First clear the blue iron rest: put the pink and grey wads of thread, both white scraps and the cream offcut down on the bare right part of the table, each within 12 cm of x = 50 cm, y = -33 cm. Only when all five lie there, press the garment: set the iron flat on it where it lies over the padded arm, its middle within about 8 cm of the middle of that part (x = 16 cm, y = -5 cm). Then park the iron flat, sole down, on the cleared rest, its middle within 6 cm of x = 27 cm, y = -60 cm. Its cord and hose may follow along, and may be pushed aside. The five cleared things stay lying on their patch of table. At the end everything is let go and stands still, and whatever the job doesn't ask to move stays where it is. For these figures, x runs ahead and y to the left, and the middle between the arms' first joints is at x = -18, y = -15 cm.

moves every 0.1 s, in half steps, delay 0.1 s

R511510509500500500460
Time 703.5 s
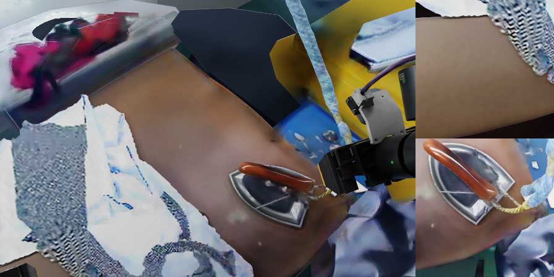C556 R557627326483587546594500534093 L429628274483589543593499538093

R524520518503500499460
R544534532505500499474
R553540540507496500493
R536522534511492501500
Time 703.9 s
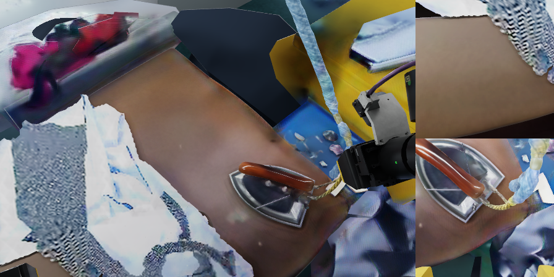C556 R563632328487589544595499530050 L429628274483589543593499538093

R533520535513488501500
R536526537515488502500
R533524530512490502500
R538526531512488502500
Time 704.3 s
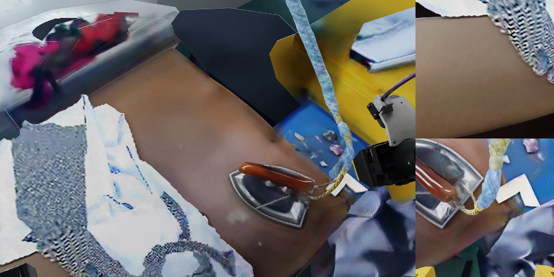C556 R573639332489588546596497529048 L429628274483589543593499538093

R540528534514486503500
R538530531512488502500
R539540532511488504500
R539544536511486504500
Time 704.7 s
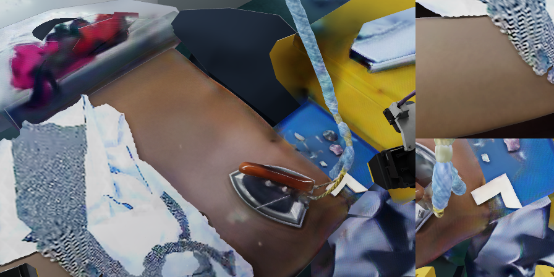C556 R581645335489586549595496530048 L429628274483589543593499538093

R540544534510486506500
R538550538512484507500
R534554540514482508500
R529550537514482508500
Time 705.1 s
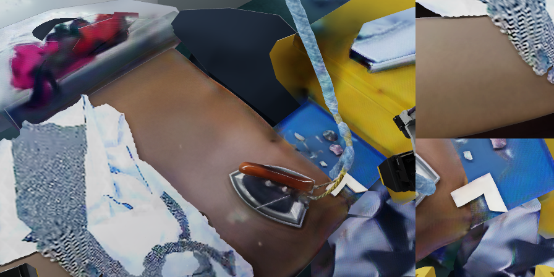C556 R588653338487586550595497531048 L429628274483589543593499538093

R526556540513478510500
R522560542515476511500
R516554537515478511500
R502560536516474512500
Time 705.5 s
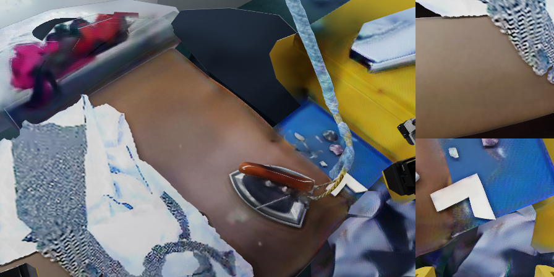C556 R595665342481584550593500537048 L429628274483589543593499538093

R493562537519468511500
R490552533517470510500
R481554529516470512500
R476546526518470513500
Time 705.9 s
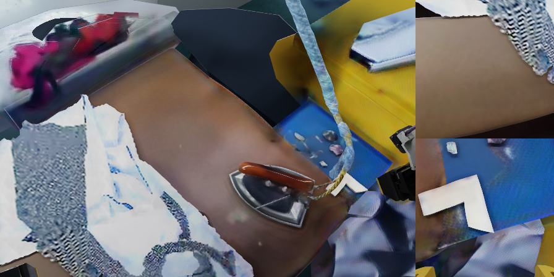C556 R595675346473582550588501547048 L429628274483589543593499538093

R471544523518470513500
R473536519516474512500
R478530515513480510500
R481524510511486509500
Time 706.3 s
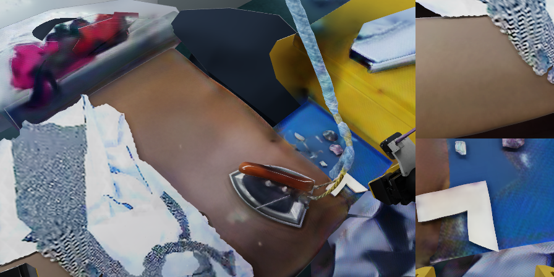C556 R593682348466579551584500555048 L429628274483589543593499538093

R483522506508488509500
R482522503506490510500
R482522503506490510500
R482522503504492509500
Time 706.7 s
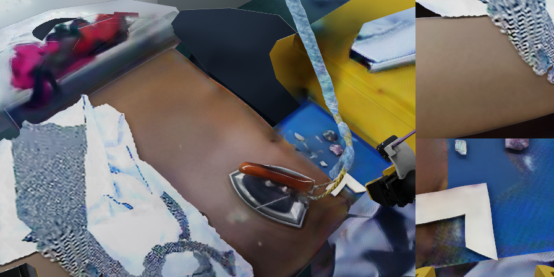C556 R593685349465578552582499557048 L429628274483589543593499538093

R481522501504492509500
R483520502504492509500
R484514500504492509500
R483508502503492511500
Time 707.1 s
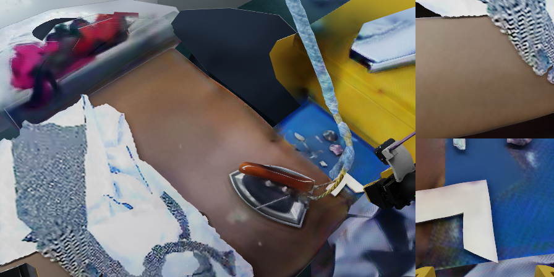C556 R593688349465578552582498558048 L429628274483589543593499538093

R482506499503492511500
R482504499503492511500
R482504499501494510500
R482504499501494510500
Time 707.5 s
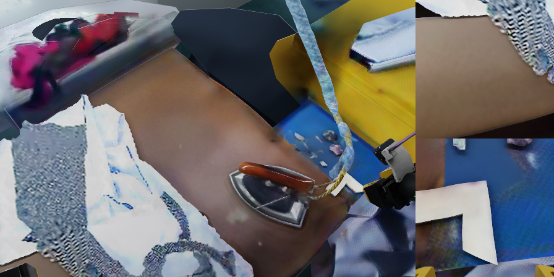C556 R592688349464577552581499559048 L429628274483589543593499538093

R485504498502494508500
R489504499501496505500
R492502498
R496500500
